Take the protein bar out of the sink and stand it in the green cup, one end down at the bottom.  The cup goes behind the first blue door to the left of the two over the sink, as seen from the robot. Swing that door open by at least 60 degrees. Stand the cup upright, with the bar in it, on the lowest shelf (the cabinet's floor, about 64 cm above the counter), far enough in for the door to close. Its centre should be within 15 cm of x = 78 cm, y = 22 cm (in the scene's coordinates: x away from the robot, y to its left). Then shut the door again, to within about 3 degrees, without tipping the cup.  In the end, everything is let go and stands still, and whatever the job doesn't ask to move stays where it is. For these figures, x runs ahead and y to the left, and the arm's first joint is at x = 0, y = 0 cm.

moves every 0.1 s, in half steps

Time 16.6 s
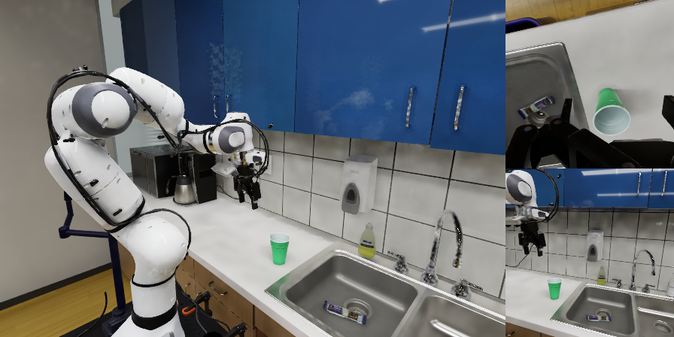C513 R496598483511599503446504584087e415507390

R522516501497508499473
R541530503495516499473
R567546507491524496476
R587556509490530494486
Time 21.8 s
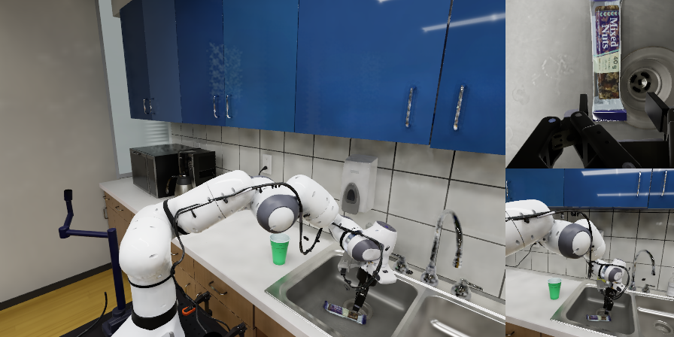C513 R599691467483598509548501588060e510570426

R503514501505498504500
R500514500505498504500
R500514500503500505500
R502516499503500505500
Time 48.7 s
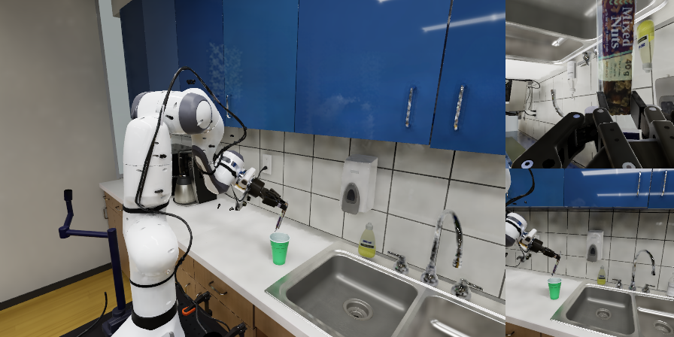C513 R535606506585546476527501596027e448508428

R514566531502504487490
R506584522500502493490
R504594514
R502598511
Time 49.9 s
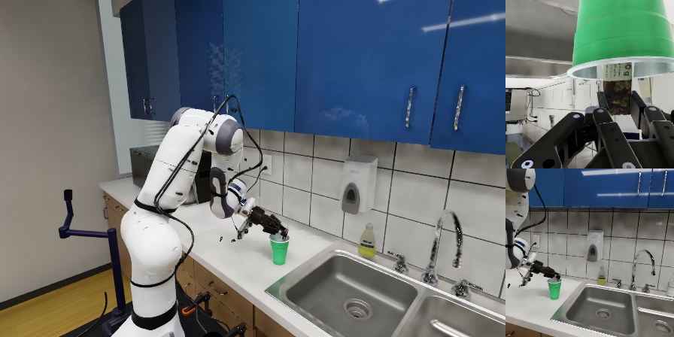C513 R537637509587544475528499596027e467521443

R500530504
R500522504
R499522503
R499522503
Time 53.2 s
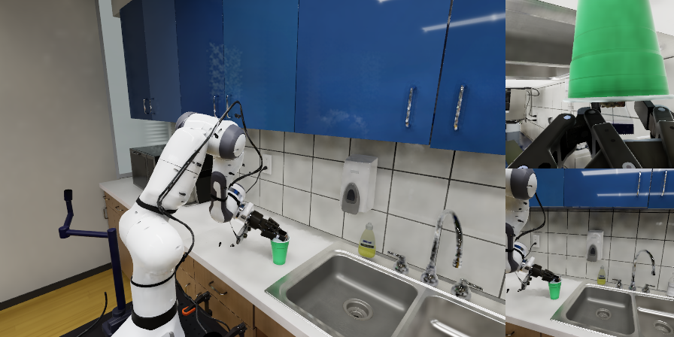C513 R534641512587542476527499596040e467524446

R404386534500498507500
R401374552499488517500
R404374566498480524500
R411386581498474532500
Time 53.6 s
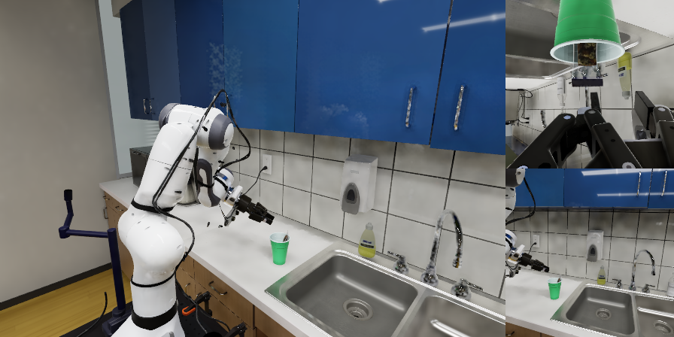C513 R520625522586548481522500598040e458517442

R418396593501470537500
R422406600501466541500
R424410603502464543500
R425410605503464545500
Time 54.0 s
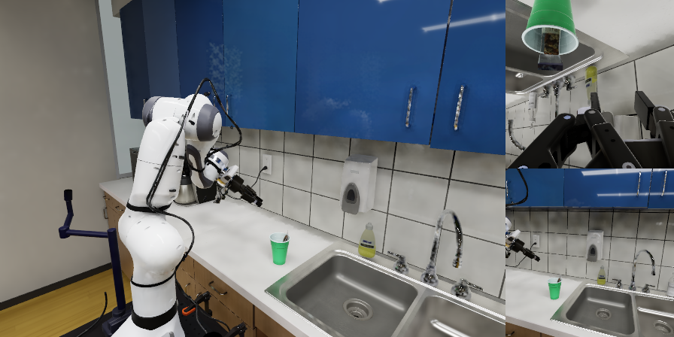C513 R508611537578563494507502600040e450512437

R425410608503462545500
R424406606502462543500
R424402606503460540500
R422394600504460535500
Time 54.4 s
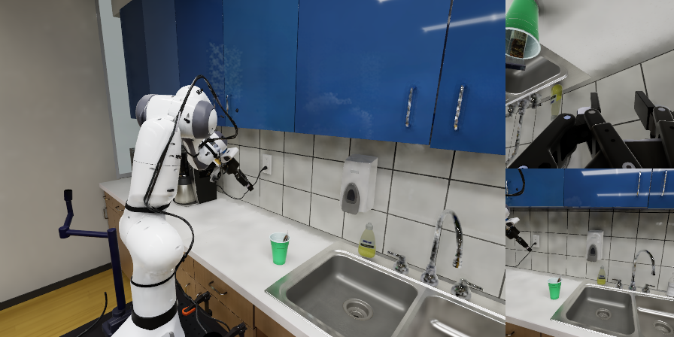C513 R497598553564576507489501599040e448511435

R422388595507458531500
R425378584507456524500
R426370575510456520500
R430360558512456512500
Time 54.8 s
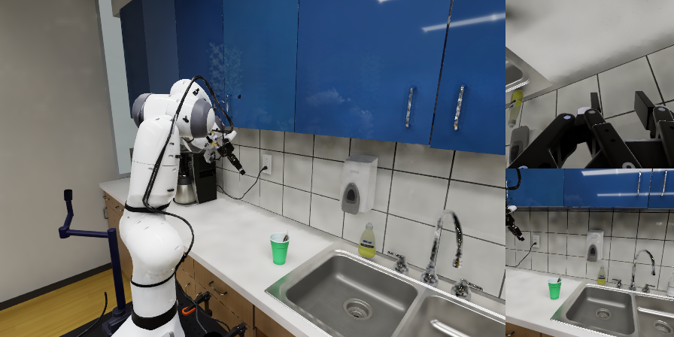C513 R486581566552583521470495595040e445510433

R431352544514456503500
R437344523516456495500
R440340508516456488500
R446338488518458480500
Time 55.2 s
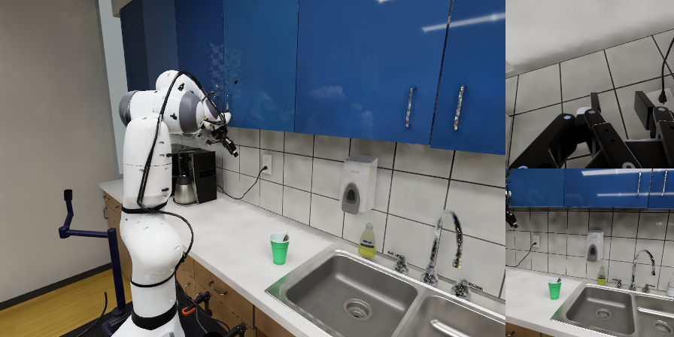C513 R477559572547580537450489586040e438507428

R451338473521460473500
R457340456522462466500
R465344442524464462500
R469346432525466460500
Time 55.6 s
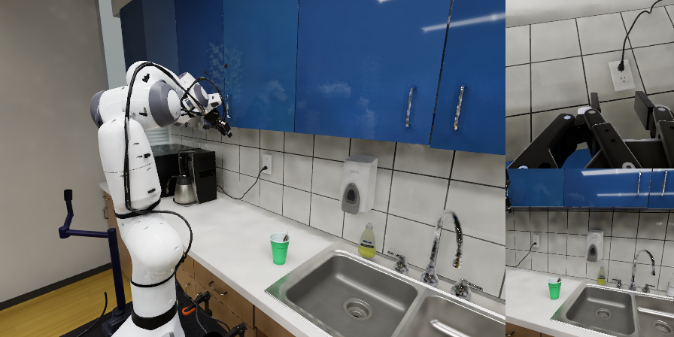C513 R470538571548570553434489574040e427505418

R468348431525466460500
R469352432525466460500
R467358436524468462500
R481384460521472469500
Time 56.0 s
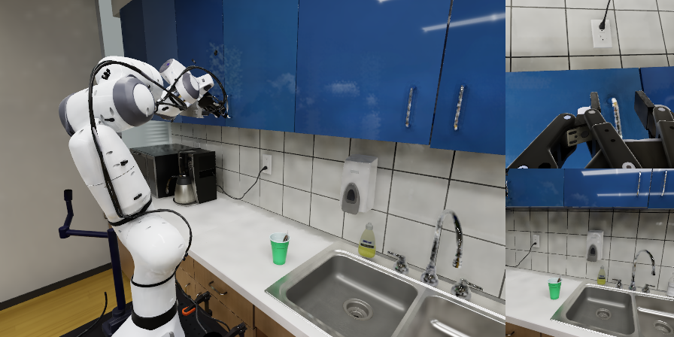C513 R464513563550552570420496560040e416506405

R494410482516478476500
R514446515511484484500
R525472538508488490500
R530484550506490494500
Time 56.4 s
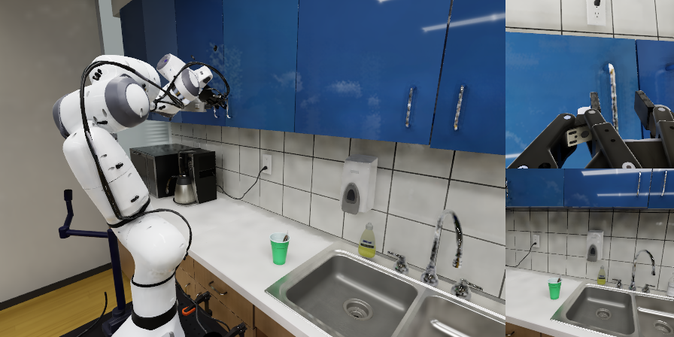C513 R465505563549544575416499555040e415506403

R531484552504492495500
R527482549504494495500
R522480545504494495500
R516480539505496497500
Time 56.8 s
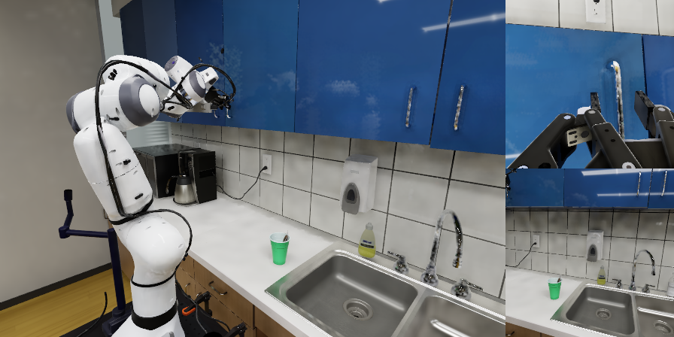C513 R469506569548545576415500553040e419505408

R513480534505496497500
R513480530505496497500
R512482528505498497500
R514482527505498497500
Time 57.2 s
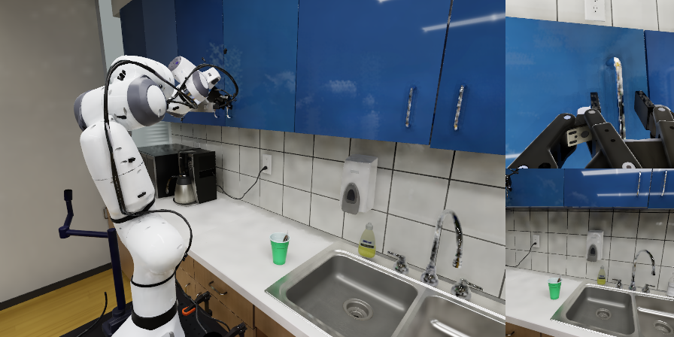C513 R470506572547544576415500553040e422505410

R512482523505498497500
R509484518506498499500
R505482513506498499500
R503482510506500499500
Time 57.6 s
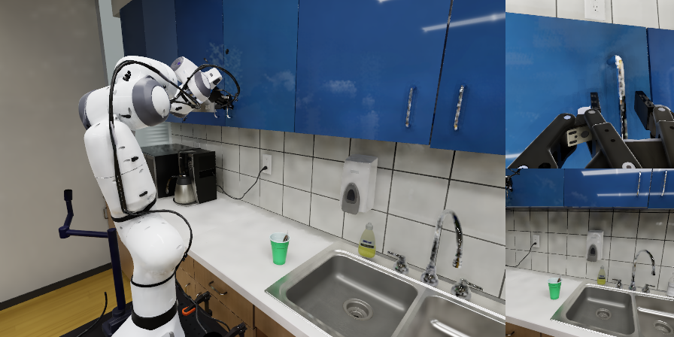C513 R471506573547545576415501552040e423505412

R502482508506500499500
R502484508506500499500
R501486506
R503492505
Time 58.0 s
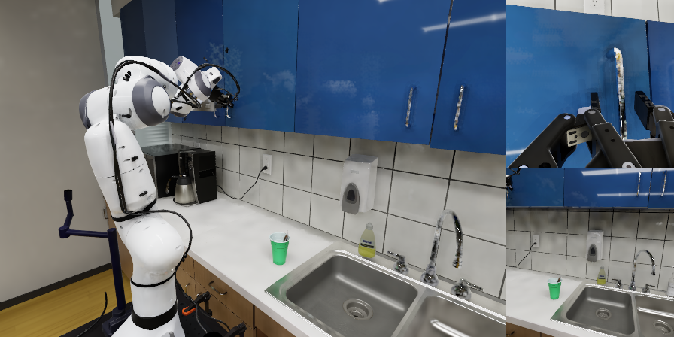C513 R472504574547543577415500552040e423505413

R502496503
R501498502500500500460
R500500500500500500460
R499500498500500500463
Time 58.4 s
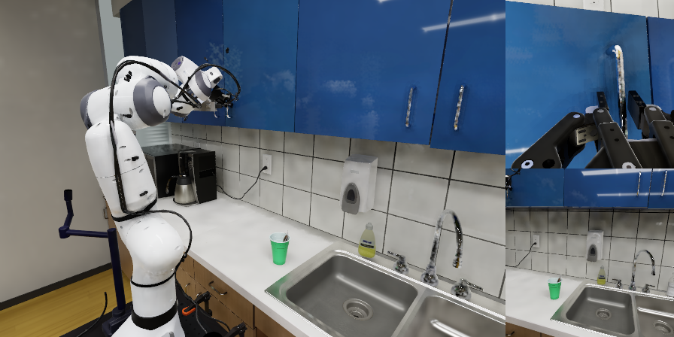C513 R472504575547542577415500552022e423505413

R499502498500500500473
R499502498500500500482
R506502494499502498492
R506502494499502498492
R506502494499502498492
R506502494
R506502494
R506502494
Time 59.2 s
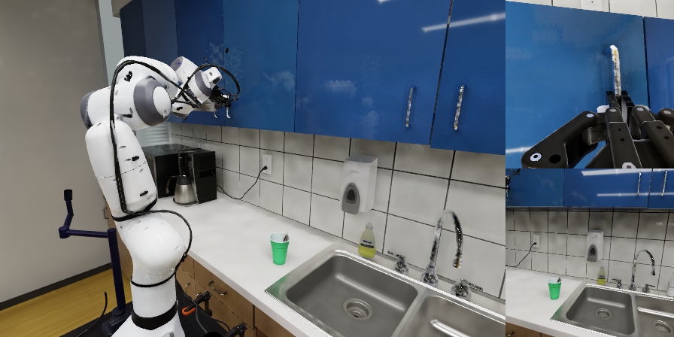C513 R471504575547542578414500552008e423505412

R506502494
R506502494
R506502494
R506502494
R506502494
R506502494
R506502494
R506502494
R506502494
R506502494
R506502494
R506502494
R506502494
R506502494
R489500474498498501492
R474500453
R457500428498496501492
R444500410498494501492
R440500399500494500492
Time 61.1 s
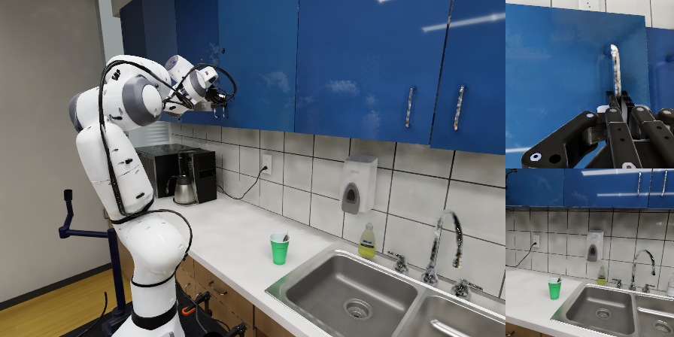C513 R466504569545542578413500550008e419505407

R440500391500492500492
R443500389500492500492
R447500392501492502492
R453500390501492502492
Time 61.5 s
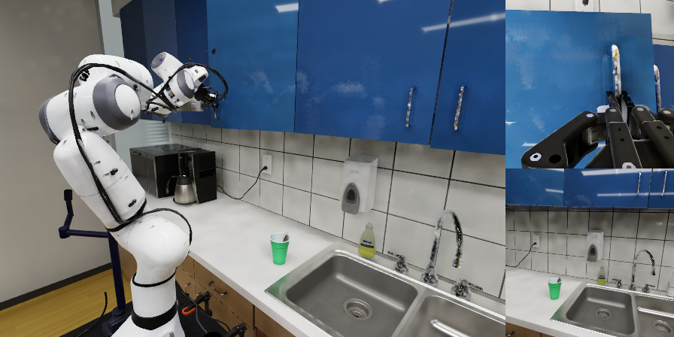C513 R457504556543542580412501547008e412507393

R457500388501490502492
R461500391501490502492
R466500388501490502492
R469500386498490501492
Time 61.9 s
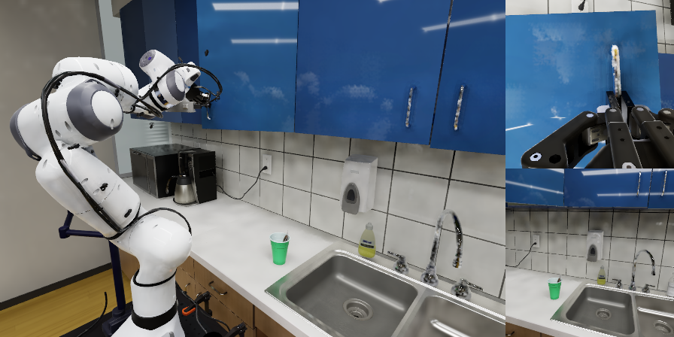C513 R451504543540541582410500544008e409512380

R474500385498490501492
R477498383498490501492
R482498383498490501492
R485498385499490503492
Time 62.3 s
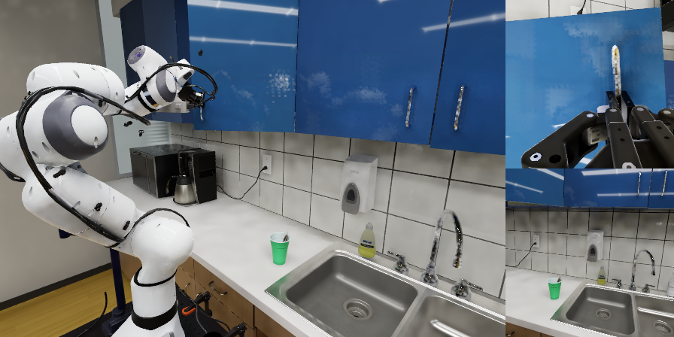C513 R447504528537541583409501541008e408518366

R491498387499490503492
R495498386498490501492
R499498389498490501492
R503498389498488501492
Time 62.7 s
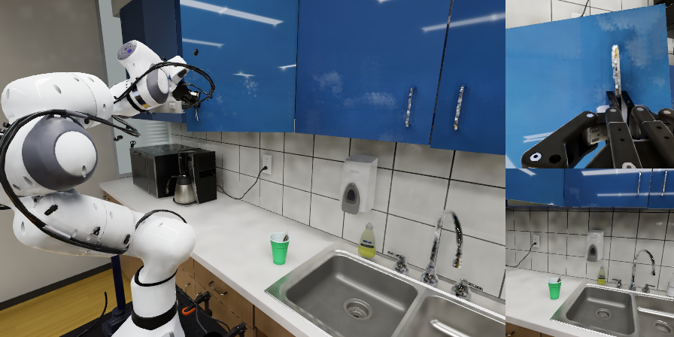C513 R446504513535542584408501538008e410527353

R508498388498488501492
R510498392498488501492
R515498393498488501492
R519498395500488500492
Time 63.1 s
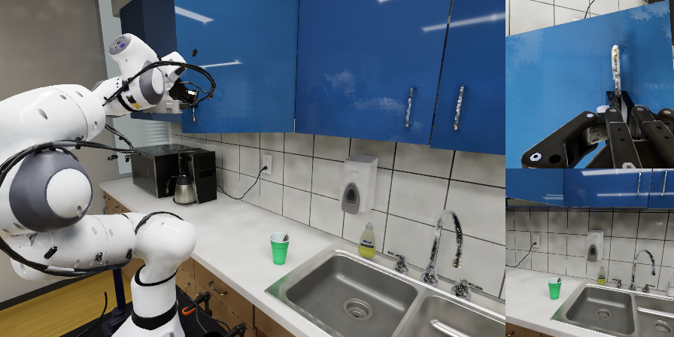C513 R447504497532542585406500535008e412538342

R521498399500488500492
R527498400500486500492
R530498405500486500492
R529498415500486500492
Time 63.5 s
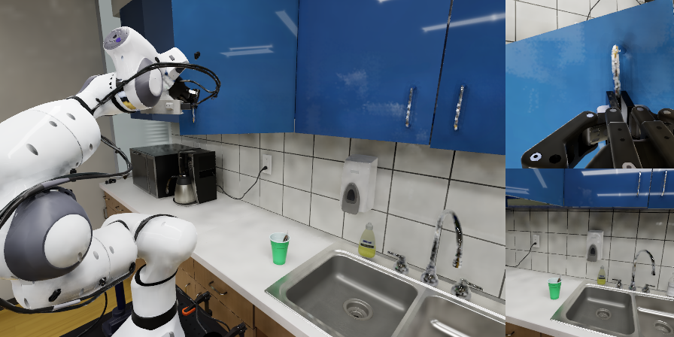C513 R450504483529542586405500532008e415550334

R521498441500488500492
R519498454500490500492
R516498467499490498492
R514498473497490499492
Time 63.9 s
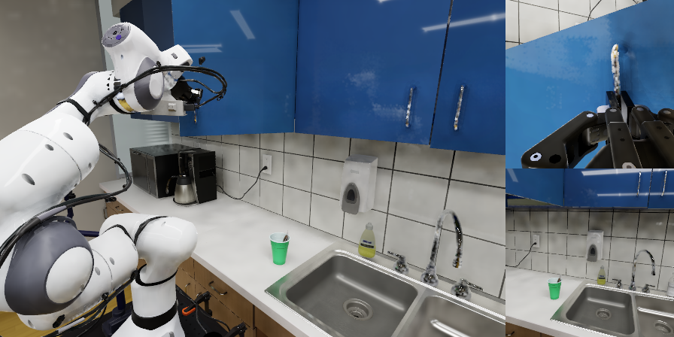C513 R453504474527541587405499530008e417557330

R512498477497490499492
R509498480497492499492
R507498489497492499492
R504498491497492499492
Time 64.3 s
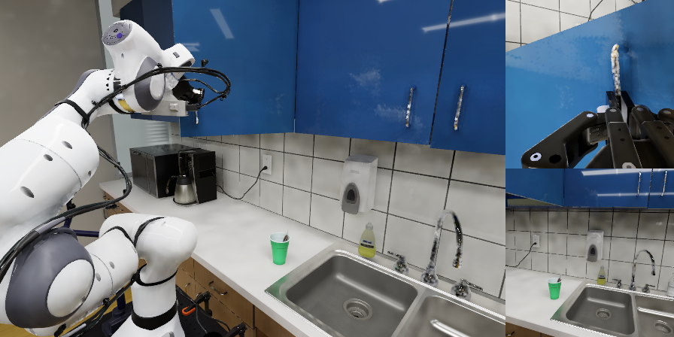C513 R455504471526541588404499529008e417560329

R505498492497492499492
R506498490497492499492
R506498487497492499492
R504498491497492499492
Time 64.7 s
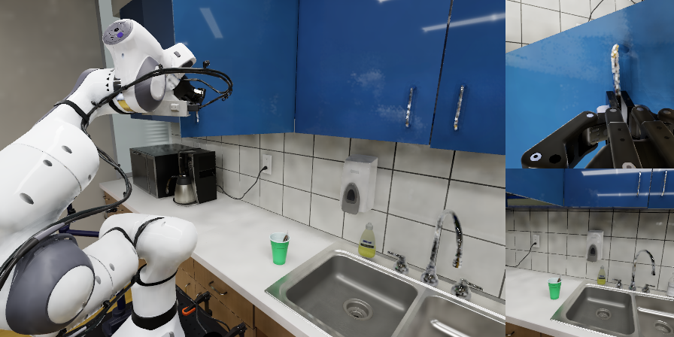C513 R456504468525541588404499528008e417561328

R502498496496492498492
R498498501496492498492
R498498504495494499492
R497498507495494499492
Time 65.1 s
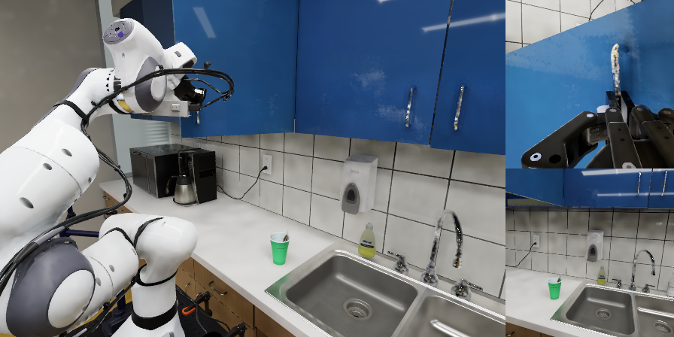C513 R457504467525540588404499528008e418562328

R497498507495494499514
R497498507495494499514
R495498508497494499514
R493490509499494498505
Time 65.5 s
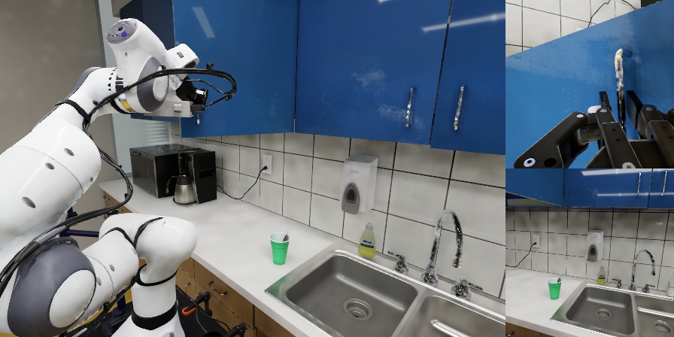C513 R457505467524542587404500527022e418562328

R490488506
R491488505
R492490502
R496494500
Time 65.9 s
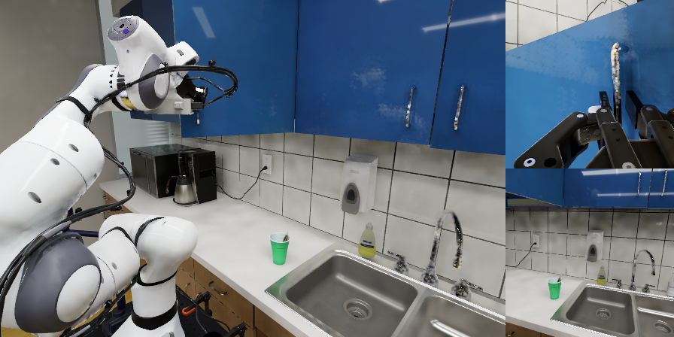C513 R456503468523542588403501525022e420561328

hold
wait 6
R492498479
R488494456
R475488431499502503500
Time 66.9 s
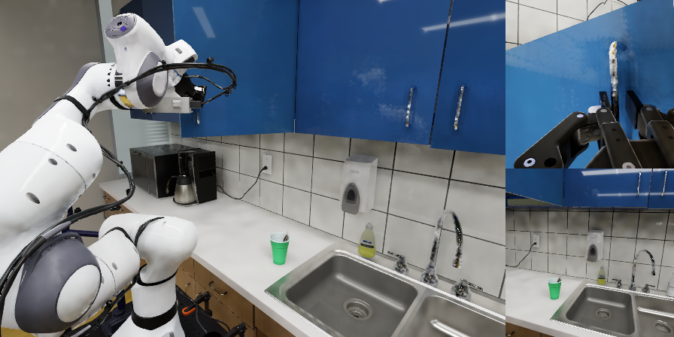C513 R456503466523543587403501525022e419561328

R467484413
R447484427492504507500
R431486446486508508500
R418488479478512511500
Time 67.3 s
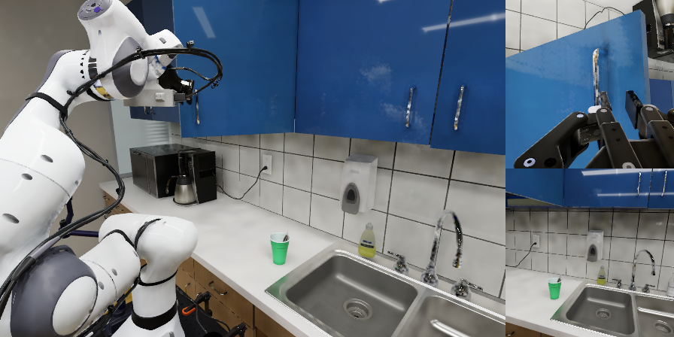C513 R448501456523546586403501525022e418565327

R411488504473516514500
R416486522470518513500
R421488543470522516500
R427490557468524517500
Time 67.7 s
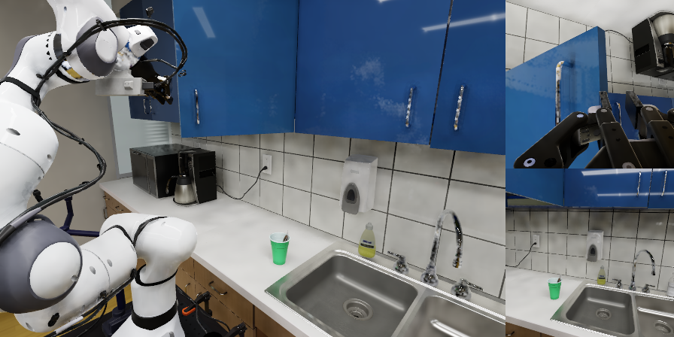C513 R434501457527558577405501532022e412557332

R437492558471524517500
R450498572474528515500
R461504579477530516500
R465512586480532517500
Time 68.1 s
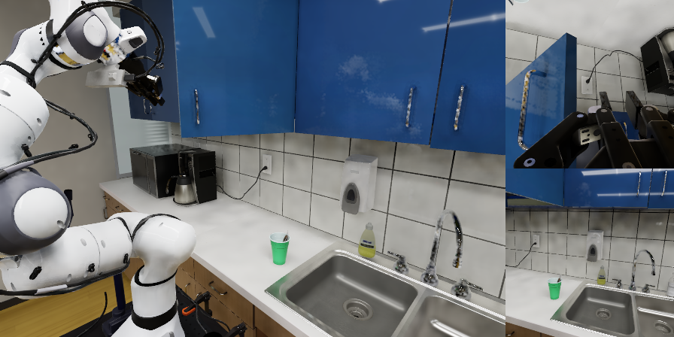C513 R425502467532569565410501543022e404544341

R477518590483534515500
R488522593488534514500
R495524594489534513500
R498516571494526510500
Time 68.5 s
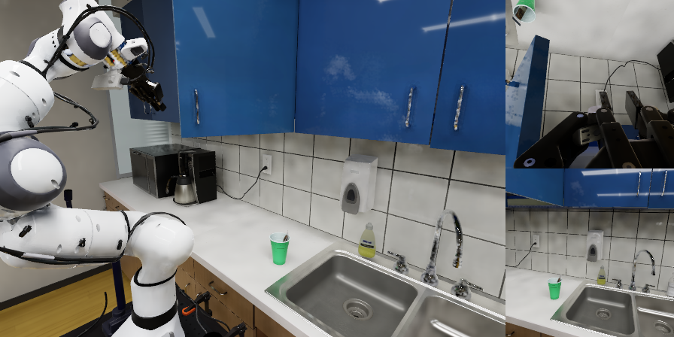C513 R423507480538575554417501556022e398534352

R503518571496526509500
R506522573498528508500
R507528582498532508500
R509520569499526505500
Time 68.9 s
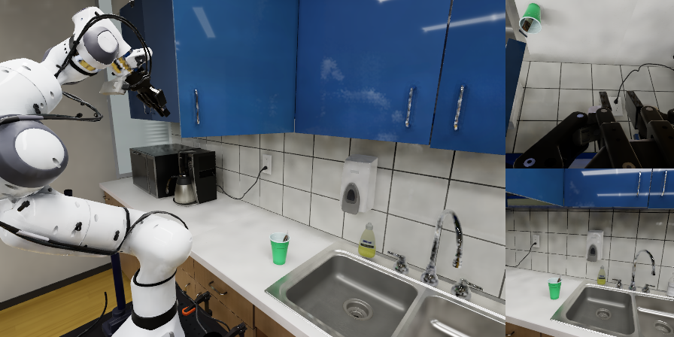C513 R423513489542578546425501566022e394529360

R517526571500526504500
R524532572502528503500
R529542576504532502500
R525532562505526501500
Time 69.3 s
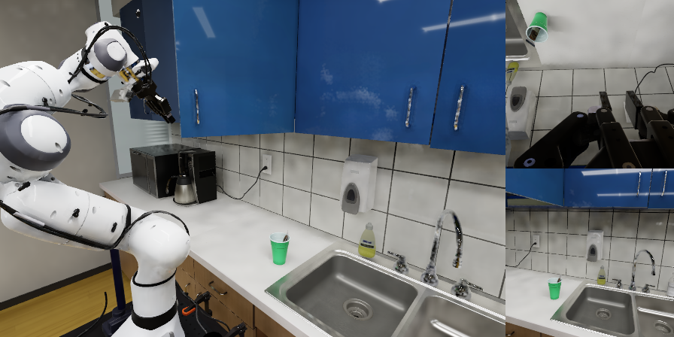C513 R425519498546580539433502575022e391526368

R532540558504526500500
R539546554505526497500
R546556554504530495500
R543546544506524494500
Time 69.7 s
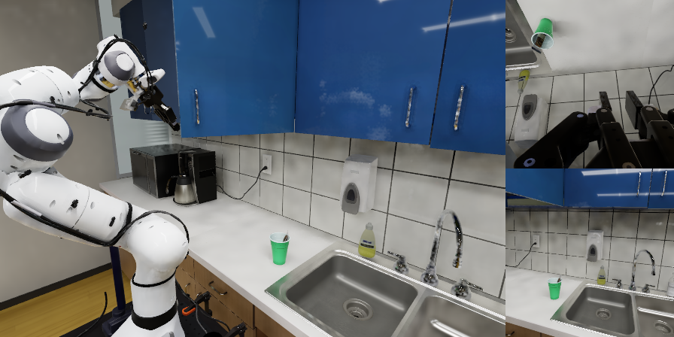C513 R429527505549581532442503582022e388524375

R550552540507526491540
R556554536506526490540
R563564535507528489540
R554550528506524490540
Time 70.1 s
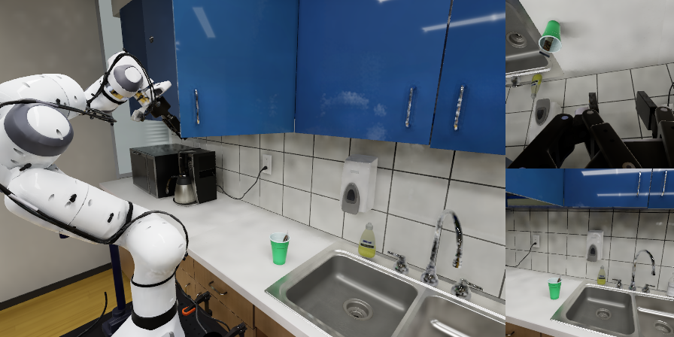C513 R434536510554580526452504587048e386524380

R558554526507524489540
R561556524506524487535
R565566524508526486526
R556552520506520487517
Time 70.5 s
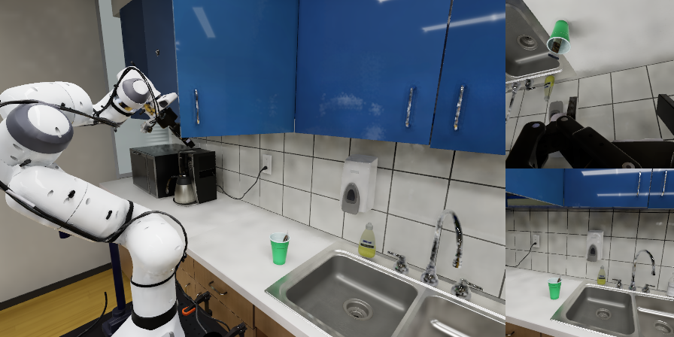C513 R440546513558579520461505592083e383524384

R560554518506520487508
R563556516505522485500
R569566515507524484500
R559552514506520487500
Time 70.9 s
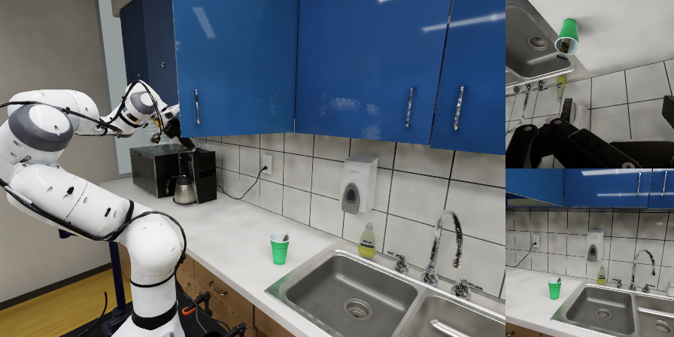C513 R447555514563576514470506595087e381525389

R561554513507520484500
R563556512507520484500
R568564513507522484500
R558552512505516485500
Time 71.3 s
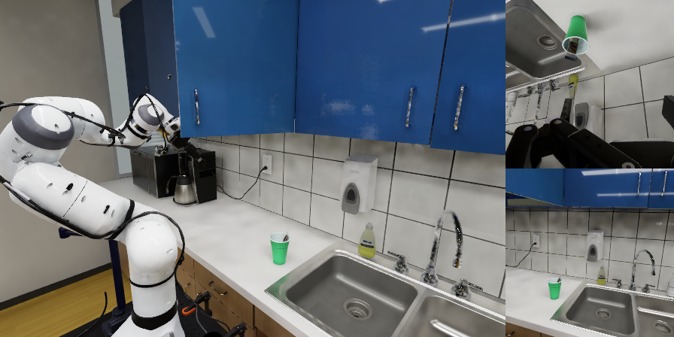C513 R454565515567574509479507598087e378526394

R560554511505518485500
R563558512507518484500
R568566513507520484500
R558552512506516487500
